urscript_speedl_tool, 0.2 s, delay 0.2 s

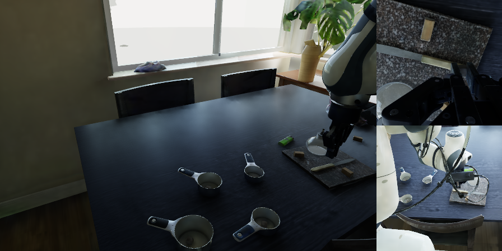R 436 395 596, 1 100 0, -83 1 -57, 14. Camera 483, 0 45 89, 100 0 0

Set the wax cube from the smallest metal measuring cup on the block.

speedl(in_tool([0.033, -0.064, 0.005, 0.00, 0.01, 0.24]), a=5)
rq_move(255)
